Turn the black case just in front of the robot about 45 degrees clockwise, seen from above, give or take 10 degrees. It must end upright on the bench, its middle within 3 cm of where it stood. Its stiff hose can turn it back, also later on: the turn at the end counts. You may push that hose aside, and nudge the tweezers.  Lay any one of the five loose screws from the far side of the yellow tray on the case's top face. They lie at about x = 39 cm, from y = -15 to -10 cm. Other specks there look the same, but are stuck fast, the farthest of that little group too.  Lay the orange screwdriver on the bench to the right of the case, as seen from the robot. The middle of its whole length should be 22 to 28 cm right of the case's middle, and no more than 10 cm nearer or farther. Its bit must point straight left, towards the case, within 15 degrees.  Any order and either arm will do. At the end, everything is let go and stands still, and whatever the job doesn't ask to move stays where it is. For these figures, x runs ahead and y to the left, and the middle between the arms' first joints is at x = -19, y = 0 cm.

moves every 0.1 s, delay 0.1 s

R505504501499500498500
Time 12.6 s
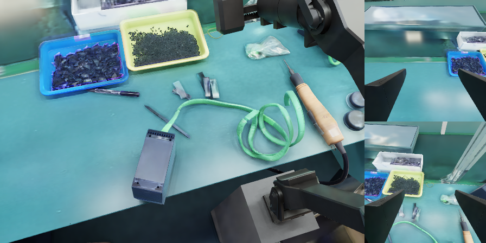C568 R527606355477565573595500530086 L380603311478564573596503527087

R518514504495502494500
R535528506489503488500
R552539504484504483500
R564546498479503482500
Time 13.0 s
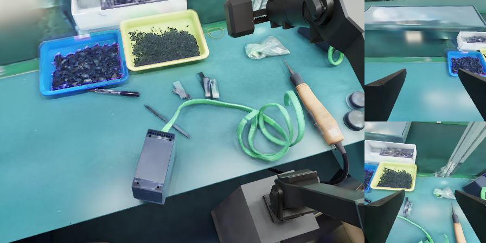C568 R537613356487574566596493527086 L380603311478564573596503527086

R572549489474502483500
R574549478471501487500
R570545467470500491500
R562539461471498496500
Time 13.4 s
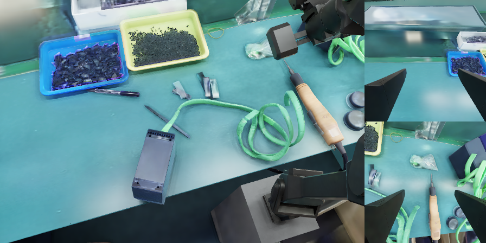C568 R565632349504594535594485530086 L380603311478564573596503527086

R551532459474498501500
R539524461478498504500
R527517468484499505500
R515509481491498504500
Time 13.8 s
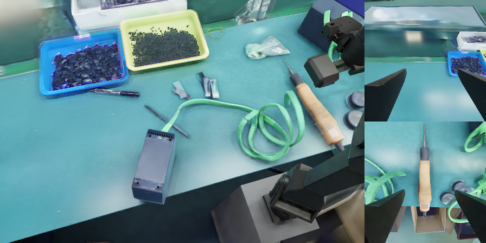C568 R584644333501600502593498536086 L380603311478564573596503527086

R506503493497499502500
hold
hold
hold
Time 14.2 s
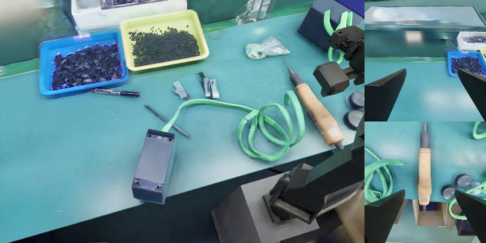C568 R586645330498600496593503537086 L380603311478564573596503527086

hold
R500507501
R500523502
R499543501
R498555499500501500500
R495557494
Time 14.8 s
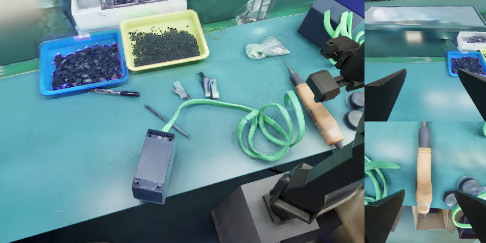C568 R586656330498600496593503537086 L380603311478564573596503527086

R494548492
R495531493
R498513497
R499503499
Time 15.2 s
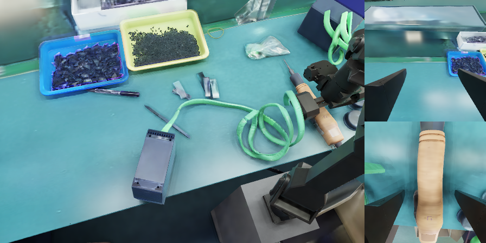C568 R584672327499600497593502536086 L380603311478564573596503527086

hold
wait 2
L503501501
L510504505499502498500
L520508509497504496500
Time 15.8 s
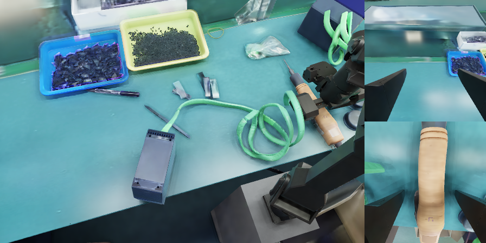C568 R584673327499600496593503536086 L381603311478565573596503527086

L532511513495506494500
L543515514493507493500
L552518514492508493500
L560520511490509494500
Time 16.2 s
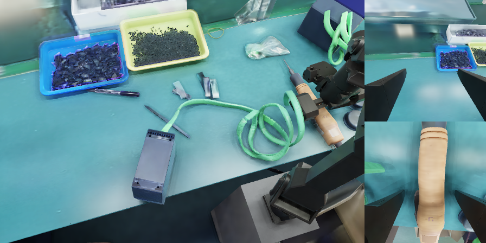C568 R584673327499600497593503536086 L395608316490571569598497518086

L568523507489510494500
L573524501488510495500
L576526494488510496500
L578526486488510498500
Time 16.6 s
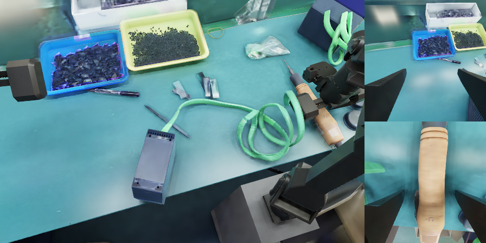C568 R584673327498600496593503536086 L423617317503582557600492506086

L578526479488509500500
L575525472488509502500
L570524466489509503500
L563523462491509504500
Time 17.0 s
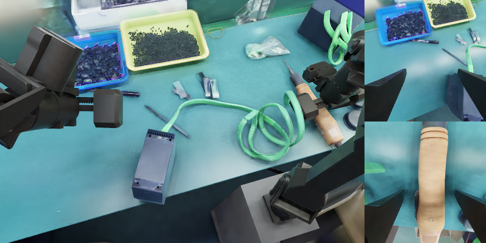C568 R584673327498600496593503536086 L454628307508590543600494494086

L555522460493508505500
L547519460494507505500
L539516463496506505500
L529512470497505504500
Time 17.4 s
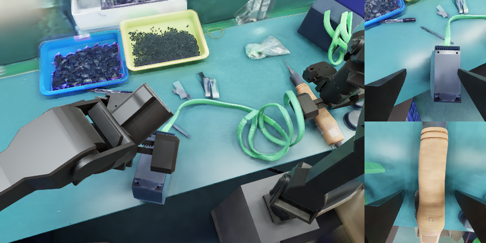C568 R584673327498600496593503536086 L474636291506594533598500483086

L520509477498504503500
L511505486
L504502494
hold
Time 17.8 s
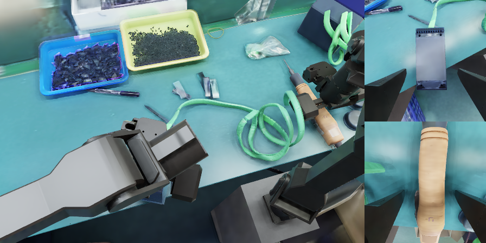C568 R584673327499600496593503536086 L481639283504595531598503478086

hold
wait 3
L502512506
L504534516500498500500
L504541519
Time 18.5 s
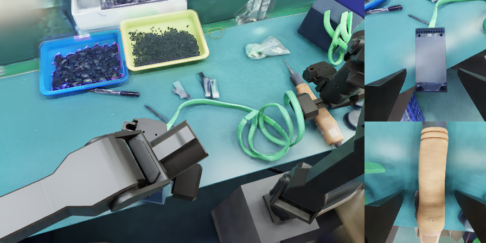C568 R584673327498600496593503536086 L482642284504595531598503479086

L502524511
L501505503
hold
hold
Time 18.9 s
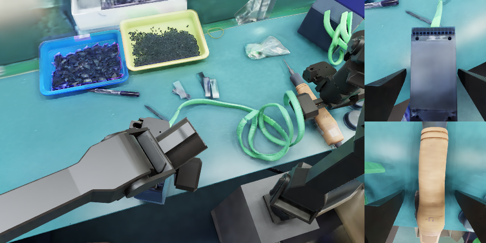C568 R584673327498600496593503536086 L482651288503595531598504481086

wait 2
R501500501500501500460 L500500500500500500460
R500500500500501500460 L500500500500500500460
R500500500500500500460 L500500500500500500460
R500500500500500500460 L500500499500500500460
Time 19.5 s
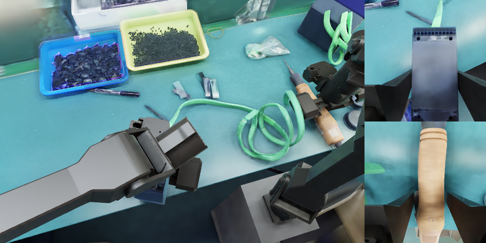C568 R584673327498600497593503535045 L482651288503595531598504481059

R501500501500500500460 L501500499500500500460
R501500501500500500461 L500500500500500500460
R501500500500500500461
R501500500500500500461
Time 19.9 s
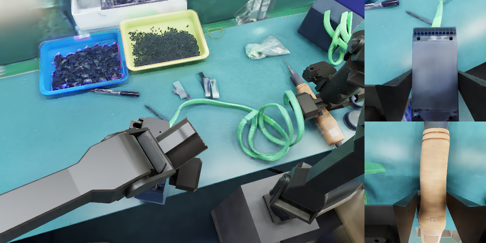C568 R583673327498600496593504535039 L482651288502595531598504481058

R500494500 L500500500500502500490
R501488500 L500500500500504500490
R501484501 L500500500500506500490
R500484501 L500499500500506500490
R500484501 L500500500500506500490
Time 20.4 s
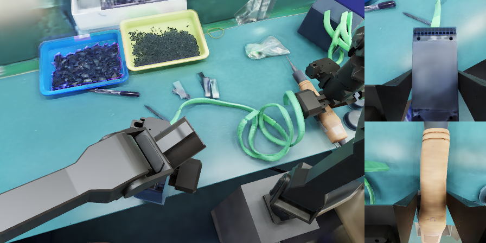C568 R584669327498600496593503535039 L482651288505595531597503475058

R500484500 L500500500500506500490
R500487500 L499500500500505500490
R499487500 L499500499500505500490
R499486500 L499500500500505501490
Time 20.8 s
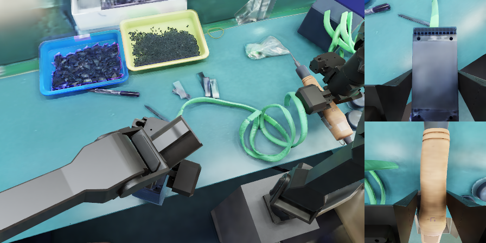C568 R584663327498600496593503535039 L483651288508595530595502468058

R499484501 L500500500500506501490
R499484501 L499500501500506500490
R498483500 L500500500500506500490
R498484500 L500500500500506500490
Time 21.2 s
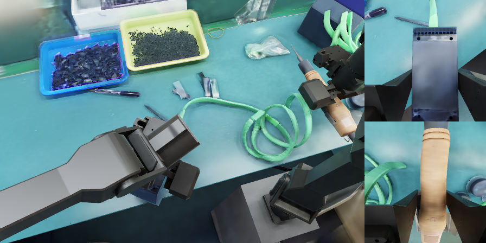C568 R584657328498600497593503536039 L482651288510595529592503460058

R499488500 L499500499500505500490
R498488500500497500490 L499500500500506500490
R495486500500493500490 L500500500500508500490
R494485501501491499490 L500500500500510501490
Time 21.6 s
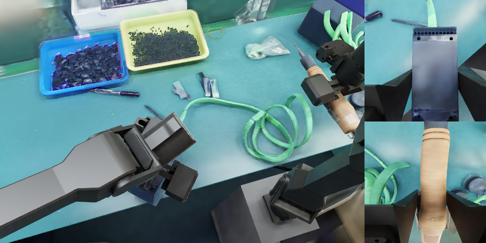C568 R583653328498600496593503538039 L482651288512595528589503454058

R494487500500491499490 L500500500500509500490
R494487499500492500490 L500500500500509500490
R493486500500491500490 L500500499499510500490
R492486500500490500490 L500500499500510500490
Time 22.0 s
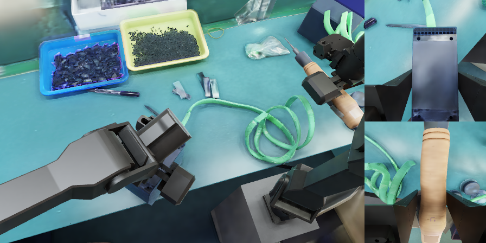C568 R581648328499600496587503549039 L482651288516595526582502443058

R492488500500491500490 L500500499500509500490
R493489499501492500490 L500500499500509500490
R494490500501493500490 L500499500500508500490
R494491500500493500490 L499501500500507500490
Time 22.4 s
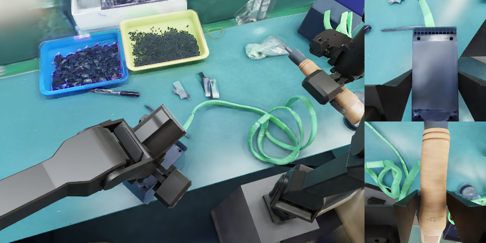C568 R578643327499600496581504559039 L482651288519595523575502433058

R495492500500494500490 L500500500500506500490
R495493499500495500490 L500500499500505500490
R495493499500495500490 L500500499500505500490
R496494500500496500490 L500500499500504500490
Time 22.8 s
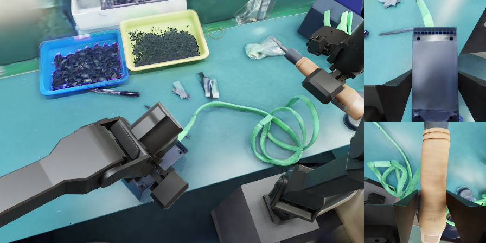C568 R576641328499600496576504565039 L482651288521595522569502428058

R497494500501497500490 L500500500500504500490
R498494500501497500490 L500500499500504500490
R497495500500497500490 L500500499500504500490
R497495500500497500490 L500500500499504500490
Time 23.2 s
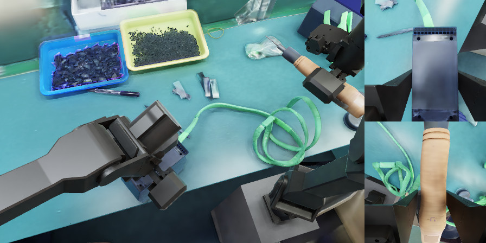C568 R575639328499600496573504569039 L482651288522595520566501424058

R497495500500497500490 L500500500499503500490
R498495500500497500490 L501500500500503500490
R497495500501497500490 L501500499500504500490
R497496499500497500490 L500500499500504500490
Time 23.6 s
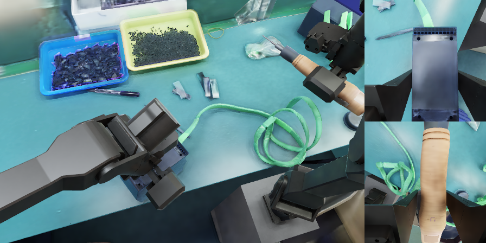C568 R574637328499600496570504572039 L482651288522596519563501422058

R497495500500497500490 L501500500500504500490
R497495500500497500490 L501500499500503500490
R497495500500497500490 L501500499500503500490
R498496500500497500490 L501500499500503500490
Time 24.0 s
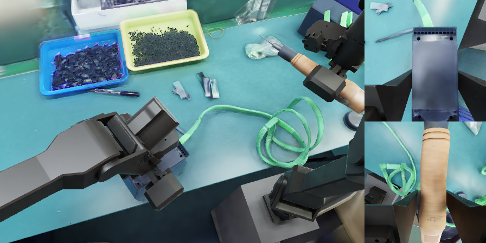C568 R572636328499600496567504574039 L482651288523596518559501419058

R499497500 L500500499500510499490
L501500499500516499490
L501500499499512500490
L501499499500505500490
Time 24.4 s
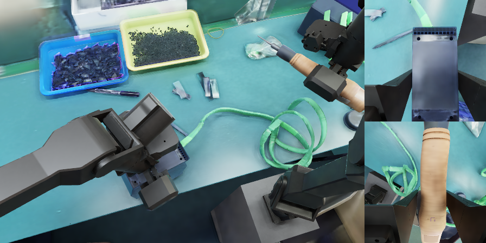C568 R572635327499600496565504576039 L482651288526595514548500412058

hold
hold
hold
hold
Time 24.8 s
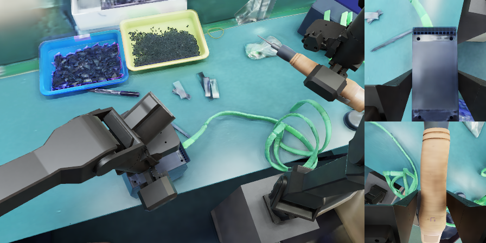C568 R572635328499600496565504576039 L482651288526595513546500411058

R496505502500496500490
R485518510501486500490
R471534517500473500490
R458548520499463500490
R448555515500458500490
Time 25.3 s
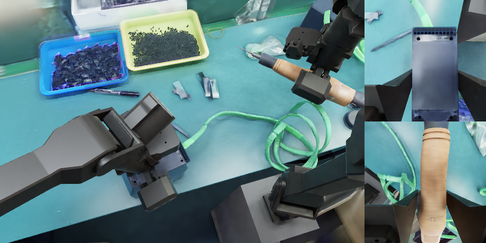C568 R564644332499600496544504590039 L482651288526595513546500411058

R444557507500457500490
R448553499500460500490
R459542493500467500490
R474525493500479501490
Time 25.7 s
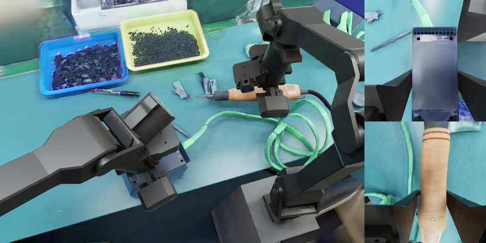C568 R544665333501600495489505599039 L482651288526596513546500411058

R489510497500492501490
R498502500
hold
hold
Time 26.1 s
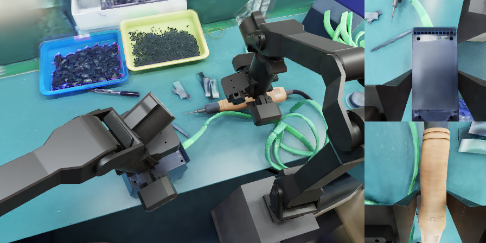C568 R540670332501600496477505597039 L482651288526596513546500411058

hold
R500501496 L500500502
R501502492 L500500503500499500490
R501502491 L500500503
R502502491 L500500503
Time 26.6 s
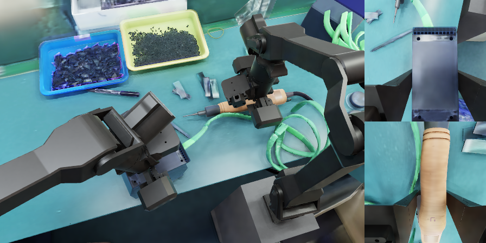C568 R541670330501600496477504597039 L482651288526596513545500411058

R502501492 L499500504500499500490
R502502492 L500500504
R502501494 L500500504
R502501494 L500500503500499500490
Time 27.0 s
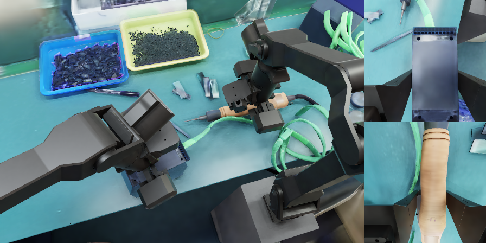C568 R541670328501600496477504597039 L482651289527596513546499411058

R501501494 L500500503
R502502494 L499500503
R502502494 L500500503
R502501494 L500500503500499500490
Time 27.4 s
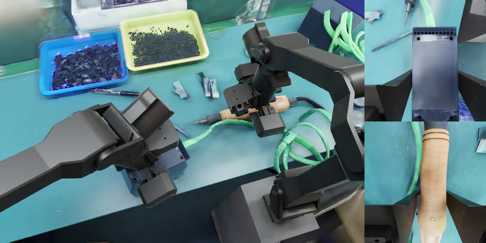C568 R542671326501600496477504597039 L482651289527596513547499411058

R501501495 L500501502
R501502495 L499500503
R501503496 L499500503501499500490
R501504495 L500500504
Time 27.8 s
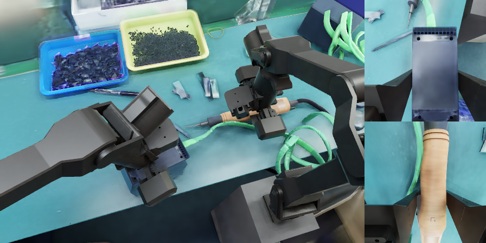C568 R542671324501600496477504597039 L482651290527596512547498412058

R501504496 L499501503
R501504495 L499500503500499500490
R501503496 L500500503
R501502497 L500500502
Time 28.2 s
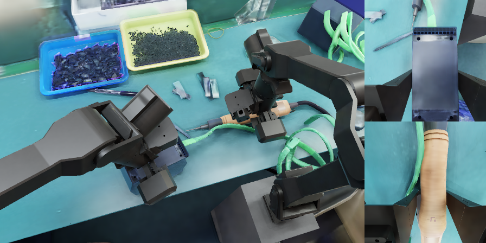C568 R542672323501600497477503597039 L482651290527595513547498412058

R501501498
R501501497
R501502497
hold
hold
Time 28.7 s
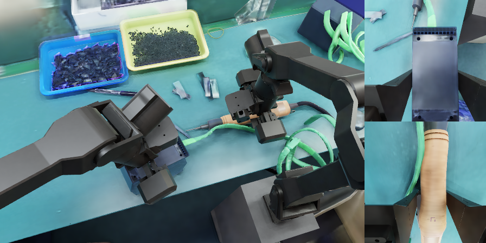C568 R542672323500600497477503597039 L482651290527596513548498412058

hold
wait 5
R500500500500500499524 L500500500500500500522
R500500500500500500524 L500500501500499500522
R499500500500500500523 L500500500500500500521
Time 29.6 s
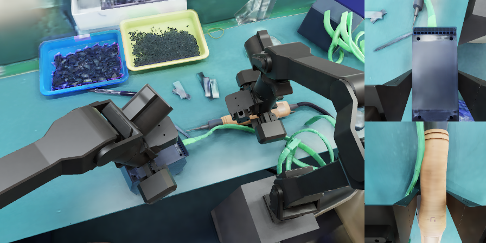C568 R543673323501600497477503597048 L482651291527595513548499412068

hold
L500502499
hold
hold
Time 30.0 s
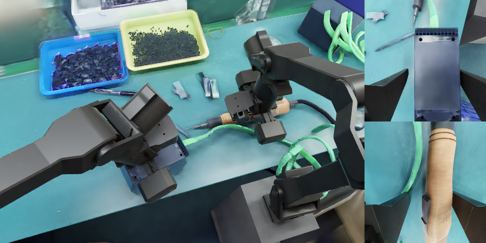C568 R542673322501600497476503597062 L482651291526595514548499412079

hold
R500481501 L499479499
R500461501 L498457499
R494456507502505502485 L486450496502495498500
